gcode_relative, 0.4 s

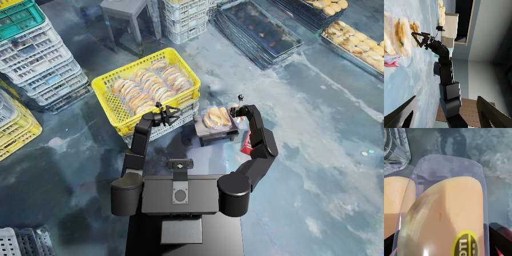R 611 -353 261, 44 28 -85, 26 -95 -18, 81. L 470 29 481, 31 -94 -13, 10 -10 99, 68. Camera -126 -44 1445, 46 0 -89, -1 -100 0

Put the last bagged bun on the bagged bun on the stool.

T1 G91 G1 X0.0 Y1.3 Z-12.8 A0.0 B-0.1 C0.1 S79.5
T2 G91 G1 X0.0 Y0.0 Z0.0 A0.0 B0.0 C0.0 S68.3
